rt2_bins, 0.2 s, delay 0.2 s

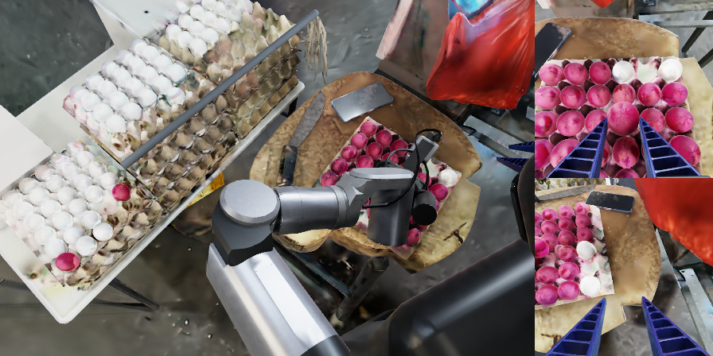R 228 -402 260, 68 18 -71, 26 -97 0, 46. L 297 -184 212, 30 -63 -71, -91 -42 0, 41. Camera 128 256 984, 36 -18 -91, -44 -90 0

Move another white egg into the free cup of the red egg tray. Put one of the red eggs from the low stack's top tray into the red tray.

0 128 128 128 128 128 128 142 128 128 117 128 128 128 169
